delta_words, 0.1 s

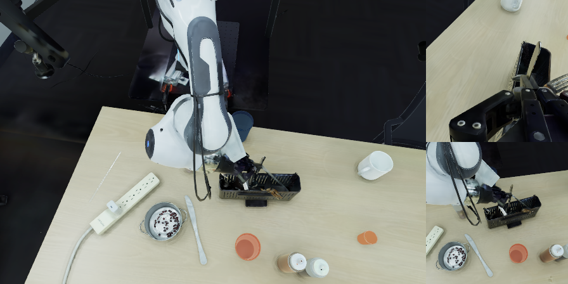R 133 717 289, 81 58 8, 22 -17 -96, 2. Camera 893, 0 89 46, 100 0 0

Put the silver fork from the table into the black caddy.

R left 2 down 12 near 7 tipnear 1 ccw 1 tipright 1 close 2
